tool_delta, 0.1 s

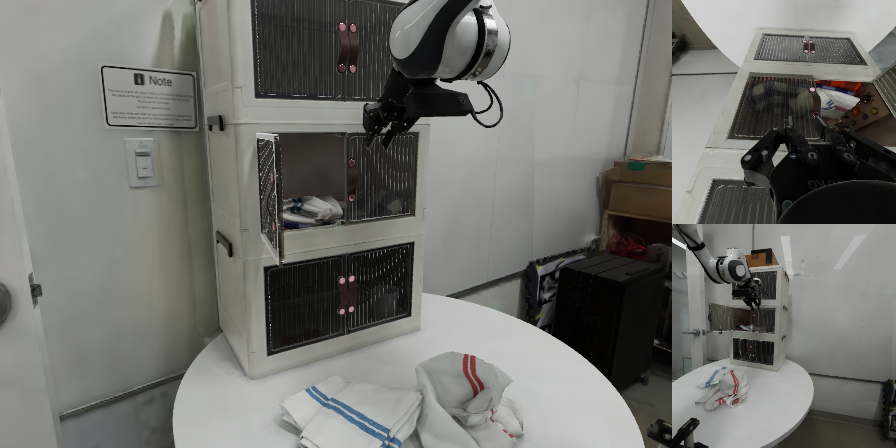R 87 23 852, -30 76 58, -87 4 -49, 41. Camera 518, 0 23 97, 100 0 0

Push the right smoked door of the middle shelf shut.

R535502449496502501540
